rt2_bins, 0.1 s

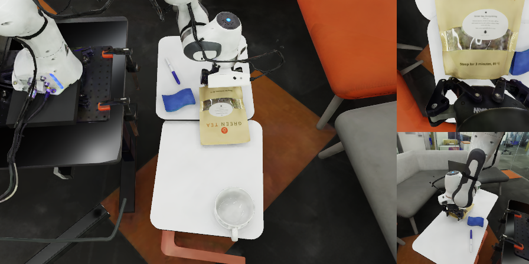R 535 5 24, 0 0 -100, -100 1 0, 88. Camera 400 -722 1098, 3 45 -89, 100 -7 0

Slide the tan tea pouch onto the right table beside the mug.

0 128 118 129 128 128 126 1
